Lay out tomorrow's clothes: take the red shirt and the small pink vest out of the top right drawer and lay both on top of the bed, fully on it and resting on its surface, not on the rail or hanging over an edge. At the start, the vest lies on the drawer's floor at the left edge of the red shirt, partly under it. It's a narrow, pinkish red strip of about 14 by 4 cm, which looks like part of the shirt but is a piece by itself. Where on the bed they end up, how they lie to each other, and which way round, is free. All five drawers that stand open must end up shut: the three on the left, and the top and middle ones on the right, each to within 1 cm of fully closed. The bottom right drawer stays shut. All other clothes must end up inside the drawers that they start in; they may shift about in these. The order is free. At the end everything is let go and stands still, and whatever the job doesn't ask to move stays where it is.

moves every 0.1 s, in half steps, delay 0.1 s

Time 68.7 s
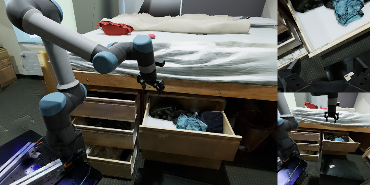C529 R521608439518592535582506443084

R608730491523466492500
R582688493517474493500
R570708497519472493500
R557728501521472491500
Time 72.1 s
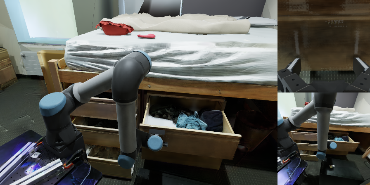C529 R531709453512570570599500483084

R506498539
R507498543
R508498547
R508498549502500500500
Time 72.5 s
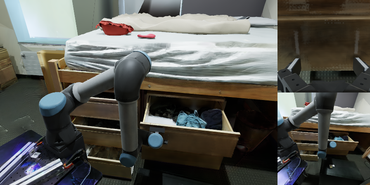C529 R532709457512570570599500483084

R508498549
R508500551
R506500539
R506500539502500500500
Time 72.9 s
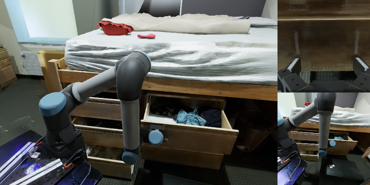C529 R533709463512570571599500483084

R506498539
R507498543
R508498547504500499500
R508498549
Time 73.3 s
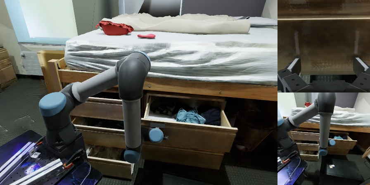C529 R534709468512569571599500483084

R508498549
R508498549
R506500539
R506500539
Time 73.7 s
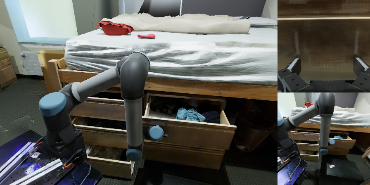C529 R535709473512568572599500483084

R506500539
R507500543
R508498547502500500500
R508498549
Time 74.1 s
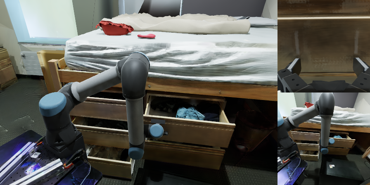C529 R536709478512568572599500483084

R508498549
R508498549
R506500539
R506500539
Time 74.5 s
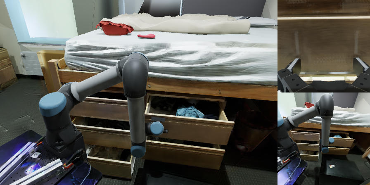C529 R537709484513568572599500483084

R506500539502500500500
R507500543
R507500545
R508500547
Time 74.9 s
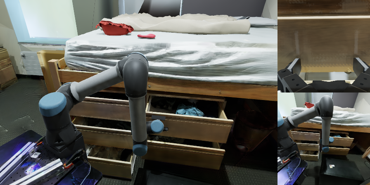C529 R538709489513567573599500483084

R508500549502500500500
R508500549
R506500539
R506500539
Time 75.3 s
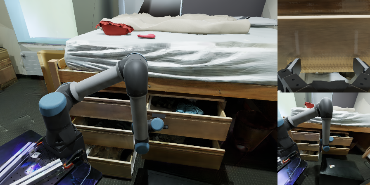C529 R539709495513567573599500483084

R506500539502500500500
R507500541
R507500545
R508500547
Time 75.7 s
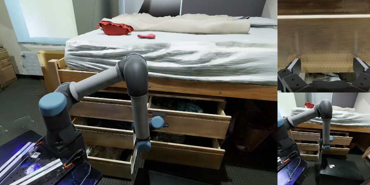C529 R539709499513566574599500483084

R508498549502500500500
R508500549
R506500538
R506500538
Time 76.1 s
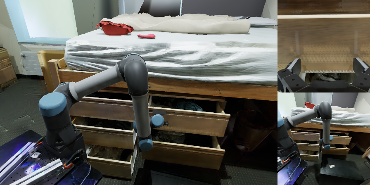C529 R540709505513566574599500483084

R506500539
R507500541502500500500
R507500545
R508500547
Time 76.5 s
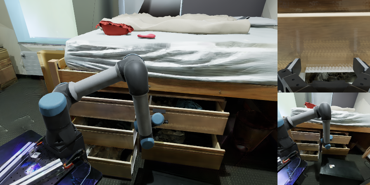C529 R541709510513566574599500483084

R508500549
R510500549
R508500539
R508500537502500500500
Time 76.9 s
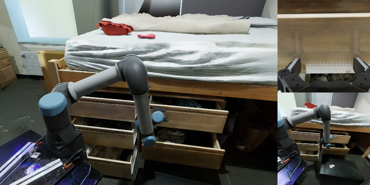C529 R542709516513565575599500483084

R506500539
R507500541
R507500545
R508500547
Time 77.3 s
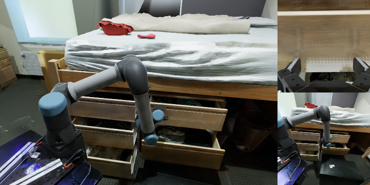C529 R543709520513565575599500483084

R508500549502500500500
R508500549
R506500538
R506500538
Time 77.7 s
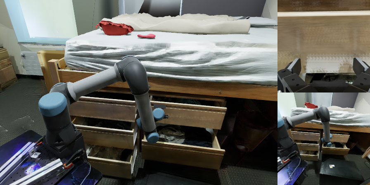C529 R544709526513564576599500483084

R506500539
R509500541
R509500545502500500500
R510500547
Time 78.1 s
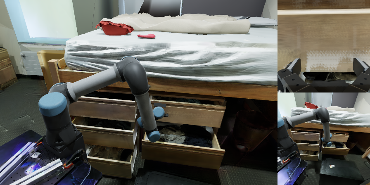C529 R545709531513564576599500483084

R508500547
R507500545
R506500538
R506500536
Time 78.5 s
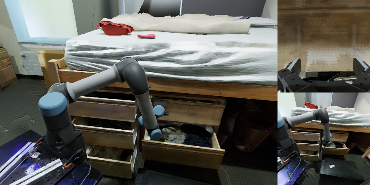C529 R546709536513563577599500483084

R505500534
R505502532502500500500
R505502530
R504502526
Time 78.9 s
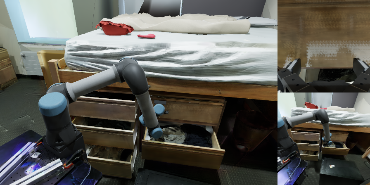C529 R546709541513563577599500483084

R504502524
R504500522
R503500520
R503500518
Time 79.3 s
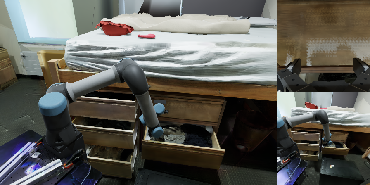C529 R547709544513562577599500483084

R503500516
R502502514
R502502514
R502502512
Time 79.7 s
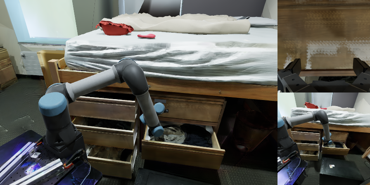C529 R547709546513562577599500483084

R502502512
R502502510
R501502508
R501502508
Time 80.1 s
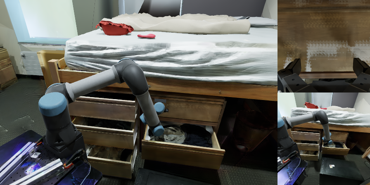C529 R548709547513562577599500483084

R501502508
R501502508
R501502508
R501502508
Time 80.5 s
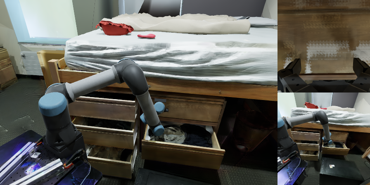C529 R548709548513562577599500483084

R501502508
R501500508
R501500506
R501502504
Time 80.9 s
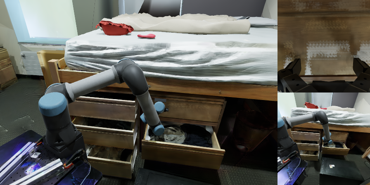C529 R548709549513562577599500483085

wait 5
R503508483
R509530428494502499500
R513562352488502498500
R507594266480504499500
R503584291482502499500
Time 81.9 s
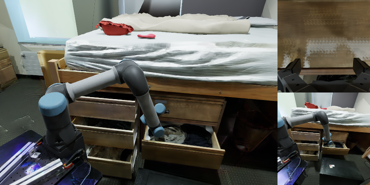C529 R549712542514564576598499483085

R483596245478502502500
R481570309482502503500
R457576272480500503500
R432576252481500505500
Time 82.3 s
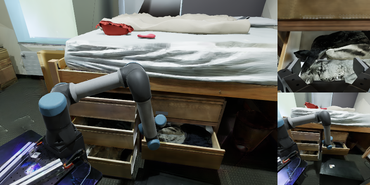C529 R548724515515570570598498482085

R441558297485500505500
R422552294487498506500
R418540321491498506500
R426530354493498505500
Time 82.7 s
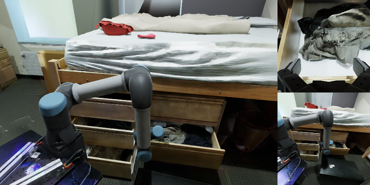C529 R540732489513575565598499482085

R445518397
R465508437
R484500464
R495496481
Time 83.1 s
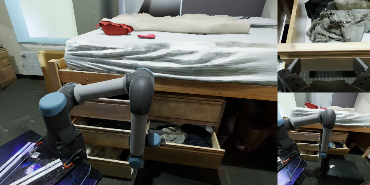C529 R533736475511576563599500483085

R500494490
R504494497
R505496503
R505498505
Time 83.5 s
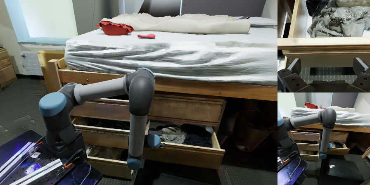C529 R532735473511577563599500483085

R503500506
R503500506
R501502506
R501502504
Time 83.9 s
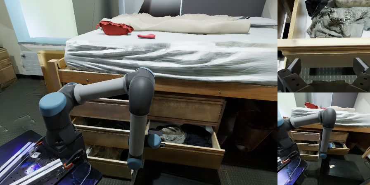C529 R532735473511577563598500483085

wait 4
R496502501
hold
hold
R498512500
R498524500
R498536502
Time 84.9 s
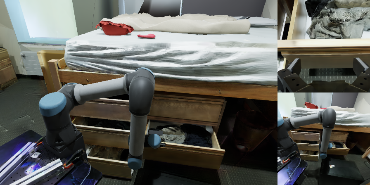C529 R532736474511577563599500483085

R500542502
R502546502
R503548504
R503548504
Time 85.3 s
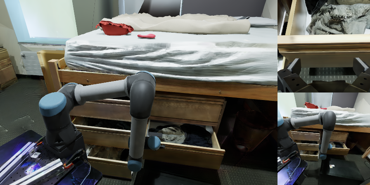C529 R532740474511577563599500483085

R503548504
R503548504
R503548504
R503548504
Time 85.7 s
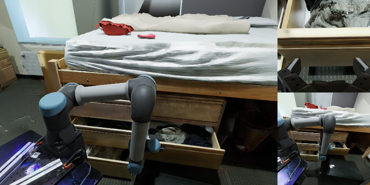C529 R532746474511577563599500483085

R503548504
R503548504
R503550504
R503550504
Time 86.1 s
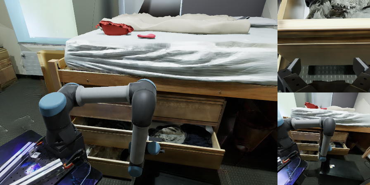C529 R532752475511577563599500483085

R503548504
R504536514
R506524525
R508512535
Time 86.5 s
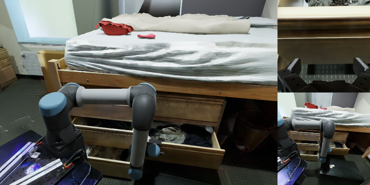C529 R532758475511577563599500483085

R509506543
R510502547
R510502547
R510500549
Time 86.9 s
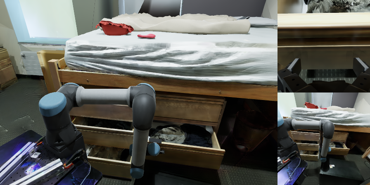C529 R533759480511577563599500483085

R508500539
R508500539502500500500
R509500541
R509500543
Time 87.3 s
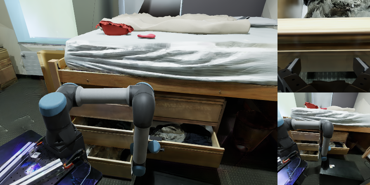C529 R534759485511576564599500483085

R510500547
R510500549
R510500549
R510500549
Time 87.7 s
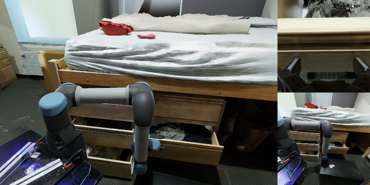C529 R535759491511576564599500483085

R508500539
R508500539
R509500541
R511500543502500500500
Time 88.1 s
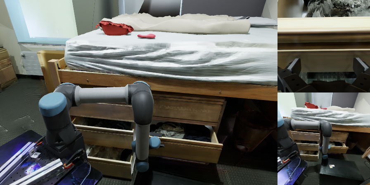C529 R536759496511576564599500483085

R512500547
R512498549
R510498549
R510498551
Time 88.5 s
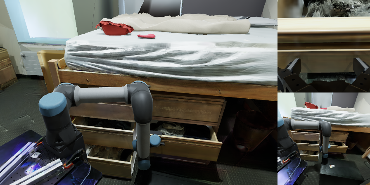C529 R537759501511576565599500483085

R509498541
R509500541
R509500541
R509500543
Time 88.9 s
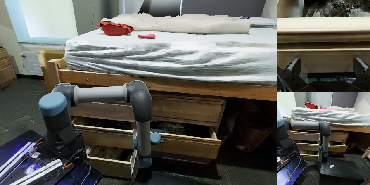C529 R538759506511575565599500483085

R510500547
R510500547
R510500549502500500500
R510500549
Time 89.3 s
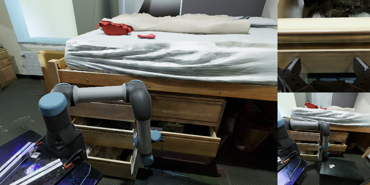C529 R539759512511575565599500483085

R508500539
R508500539
R509500541
R509500543
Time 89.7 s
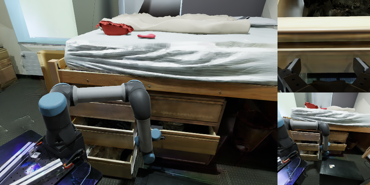C529 R540759517511575566599500483085

R510500547
R508500549
R508500549
R508500549
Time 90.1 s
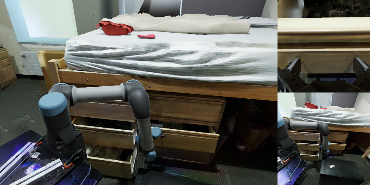C529 R541759522511574566599500483085

R508500539
R508502539
R509502541502500500500
R509502543
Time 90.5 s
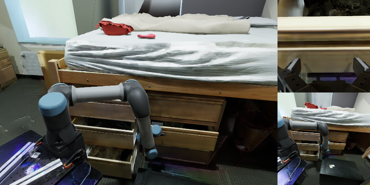C529 R541759527511574566599500483085

R510500547
R508500549
R508500549
R508500547
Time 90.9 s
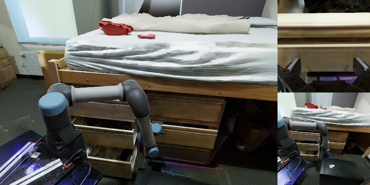C529 R542759533511574567599500483085

R508500539
R508500537
R507500533
R507500533
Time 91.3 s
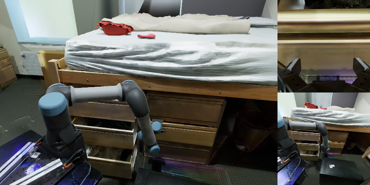C529 R543759538511574567599500483085

R505500532
R505502530
R504502526
R506502523
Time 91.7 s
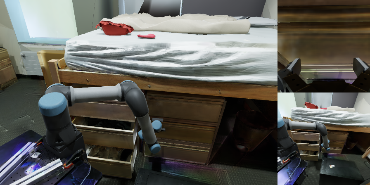C529 R544759542511574567599500483085

R505500521
R505500519
R505500517
R503500516
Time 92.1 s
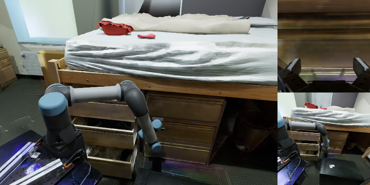C529 R544759544511574567599500483085

R502500514502502500500
R502500512
R504500512
R504500512
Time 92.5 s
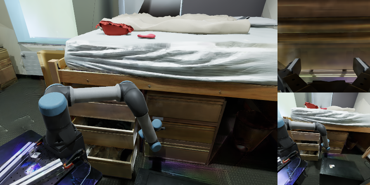C529 R545759546511573567599500483085

R504500510
R504500510
R504500510
R502500510
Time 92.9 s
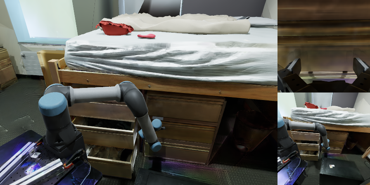C529 R545759547512573567599500483085

R502500510
R502500510
R502500510
R504500510
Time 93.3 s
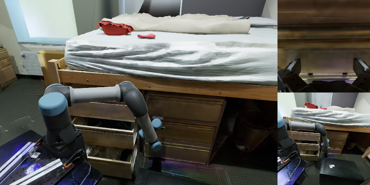C529 R545759548512573567599500483085

R503500508
R503500506
R503500504
hold
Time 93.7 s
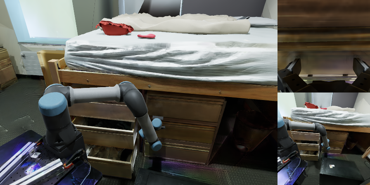C529 R545759549512573567599500483085

hold
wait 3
R498498498
R486494490
R470486476501500496500
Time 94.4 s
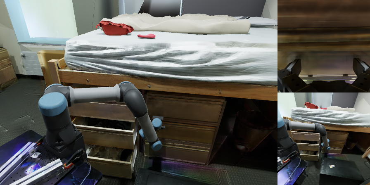C529 R545759549512573567598500483085

R449476462503502493500
R429460447503502491500
R410442433504504489500
R392426422504506487500
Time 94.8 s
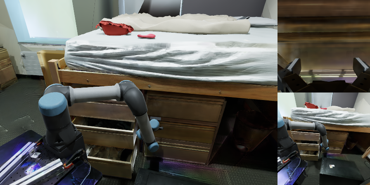C529 R539758545513573567598499482085

R377408415506506487500
R368392410506506485500
R362380409506506485500
R362370413506506485500
